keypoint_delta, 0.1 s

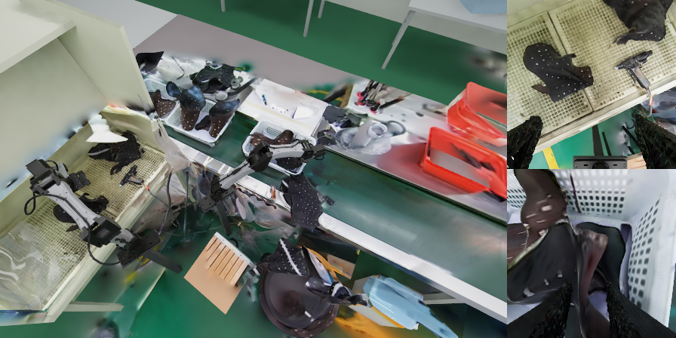R 271 1199 804, -4 80 60, 93 25 -27, 36. L -771 945 462, -29 89 37, 79 0 61, 94. Camera 1315, 0 86 51, 100 0 0

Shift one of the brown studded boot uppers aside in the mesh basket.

R499506510510502499502499500 L500500500
